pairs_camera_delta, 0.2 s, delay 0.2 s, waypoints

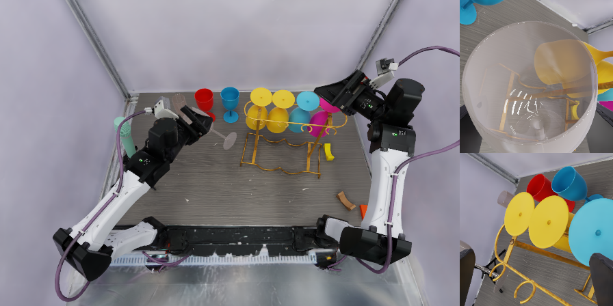R 280 -171 701, -52 -66 54, 68 7 73, 87. L -93 -95 788, 31 -66 68, 68 -34 -65, 70. Camera 973, -3 -49 -87

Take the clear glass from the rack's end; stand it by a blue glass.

R: position x=+20 y=+8 z=+9 rotation rx=+4.7 ry=+7.9 rz=-13.5 grip=+1 | L: position x=+13 y=-18 z=+52 rotation rx=+4.2 ry=-10.9 rz=+8.0 grip=-15
